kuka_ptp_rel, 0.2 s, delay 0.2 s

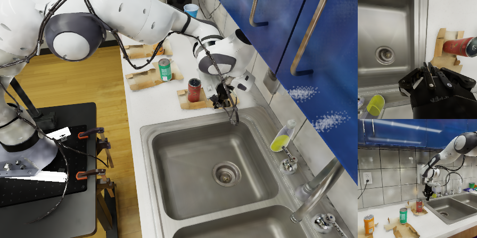R joints -3 47 6 -80 6 122 -7, 707 47 78, -9 16 -98, -3 99 16, 12. Camera 407 -573 789, 14 62 -77, 97 -22 0

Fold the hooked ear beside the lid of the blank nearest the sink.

PTP_REL {A1 -0.46, A2 0.83, A3 0.44, A4 -0.24, A5 0.74, A6 1.08, A7 -0.78}
GRIP(0.0)
